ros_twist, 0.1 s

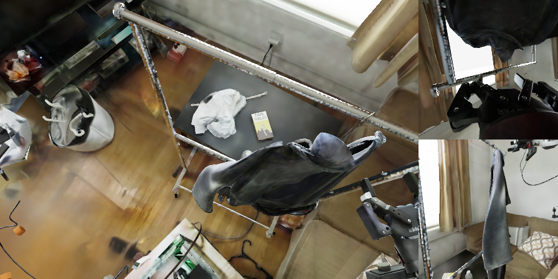R 485 21 1173, 54 81 -22, -81 58 12, 88. Camera 185 173 1725, 21 22 -95, 71 -70 -1

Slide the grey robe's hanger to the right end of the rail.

finished: true
